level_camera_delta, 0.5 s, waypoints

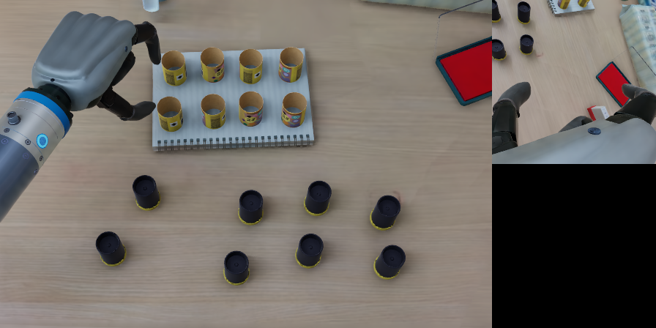R 329 675 313, -47 74 48, 34 -35 87, 96, tips 18 24 131, 16 154 144, 1 82 87, -17 76 79, -36 79 73. L -99 722 420, 68 73 9, 11 -23 97, 45, tips 12 46 144, 14 127 145, 21 79 98, 37 78 84, 54 84 80. Camera 879, 1 91 41, 100 -1 0

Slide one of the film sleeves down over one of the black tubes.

L559527527492524517507i500499500
